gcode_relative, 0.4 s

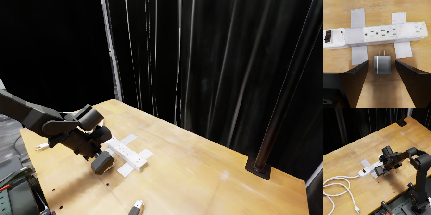R 355 -32 37, 45 -4 -89, -9 -100 0, 60. Camera 206 -429 438, 70 57 -44, 63 -78 0

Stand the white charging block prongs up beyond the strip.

G91 G1 X0.7 Y0.5 Z11.9 A1.8 B21.8 C0.3 S61.2
